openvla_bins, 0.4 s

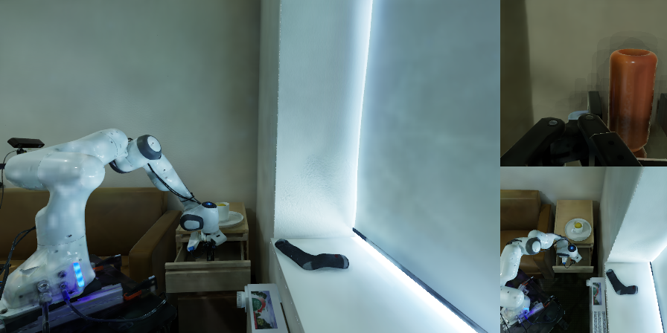R -196 510 1245, -1 96 26, -6 -26 96, 46. Camera 844, -1 -99 -13

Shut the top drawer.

119 50 99 128 131 138 131
